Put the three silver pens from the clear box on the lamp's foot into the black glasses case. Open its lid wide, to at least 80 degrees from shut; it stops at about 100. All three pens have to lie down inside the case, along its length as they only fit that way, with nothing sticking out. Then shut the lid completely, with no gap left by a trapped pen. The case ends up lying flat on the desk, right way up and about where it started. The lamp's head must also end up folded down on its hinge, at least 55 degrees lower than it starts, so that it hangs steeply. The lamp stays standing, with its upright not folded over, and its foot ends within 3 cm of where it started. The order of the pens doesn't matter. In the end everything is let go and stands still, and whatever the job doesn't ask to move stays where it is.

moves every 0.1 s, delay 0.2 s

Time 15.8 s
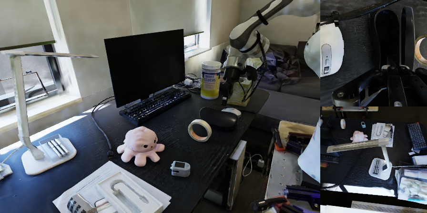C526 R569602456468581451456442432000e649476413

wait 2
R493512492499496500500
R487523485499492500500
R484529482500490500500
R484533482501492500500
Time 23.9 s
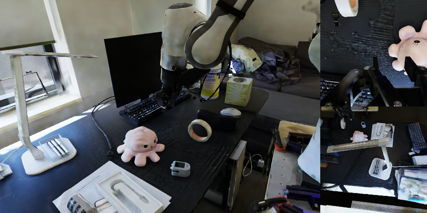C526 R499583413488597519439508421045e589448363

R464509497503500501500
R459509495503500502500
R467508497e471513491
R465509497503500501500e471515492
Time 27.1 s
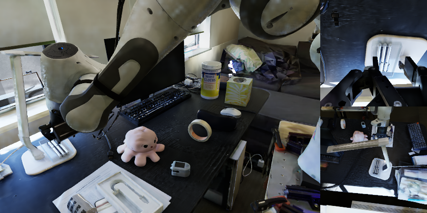C526 R413595389466588533432501427045e541494344

R481528521
R484525520499502499500
R487522519
R489520518
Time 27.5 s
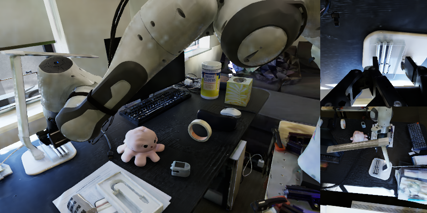C526 R407602393465587535431501428045e537504348

R492518516
R493516515
R495515515
R495515514498501499500
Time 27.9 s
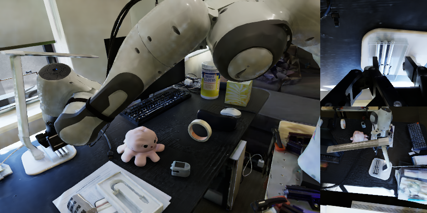C526 R404605395464587535431501428045e535510351

R496515514
R498513513
R499511512
R501509511
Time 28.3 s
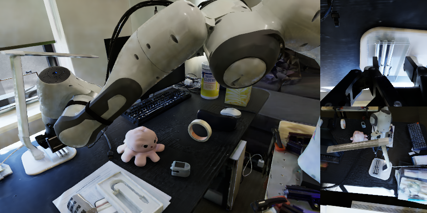C526 R402607396464586535431500428045e535514352

R502508510498502498500
R503507510498502498500
R503507510498502498500
R503506509
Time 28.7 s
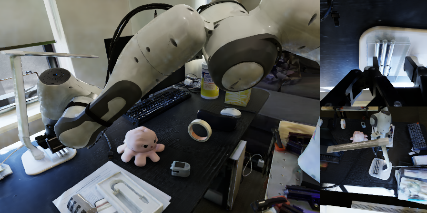C526 R401608397464587535430500428045e534515354

R502505506
R501503502
hold
R500500497
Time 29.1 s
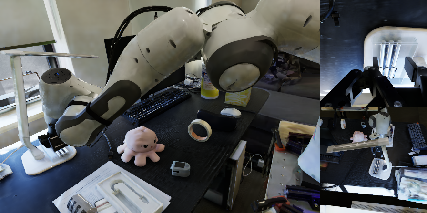C526 R402610400465587534429500430045e534516355

R500499498
hold
hold
hold
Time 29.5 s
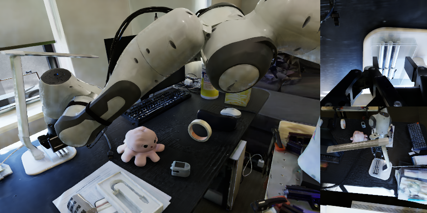C526 R402610399465587534429499429045e534516355

R499501502
R497503503
R495505504
R493506506
